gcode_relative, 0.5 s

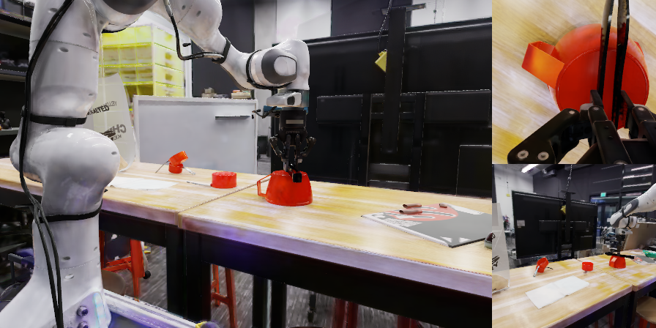R 513 -267 99, 0 0 -100, 49 -87 0, 22. Camera -390 -576 243, 88 45 -14, 45 -89 1

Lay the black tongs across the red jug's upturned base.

G91 G1 X-0.1 Y-0.1 Z-0.1 A-0.1 B-0.2 C0.0 S69.7
